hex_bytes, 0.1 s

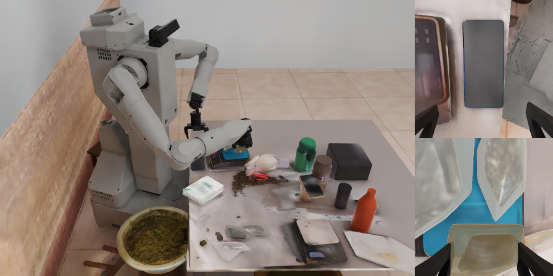R 181 1216 1685, -5 91 41, 100 1 10, 60. L -61 1211 1752, 3 94 -34, -100 0 -8, 88. Camera 1334, 0 56 83, 100 0 0

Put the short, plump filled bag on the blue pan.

7F58048058008057F79A7800800800800800800000
